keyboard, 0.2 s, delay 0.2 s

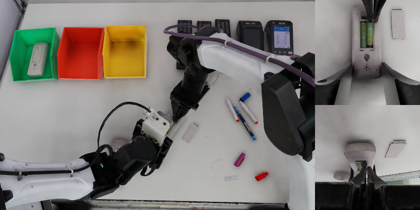R 34 662 267, -15 96 -24, 81 -2 -58, 2. L -26 684 202, 49 57 67, 80 1 -59, 49. Camera 703, -3 91 42, 100 4 0

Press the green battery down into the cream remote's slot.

R> f1 L> x18
